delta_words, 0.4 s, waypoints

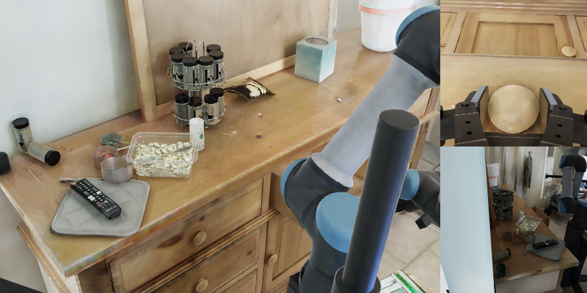R 492 976 1076, -39 79 48, -77 1 -64, 43. Camera 1083, 0 57 82, 100 0 0

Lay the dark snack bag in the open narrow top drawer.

R right 8 up 19 near 14 tipaway 0 open 21
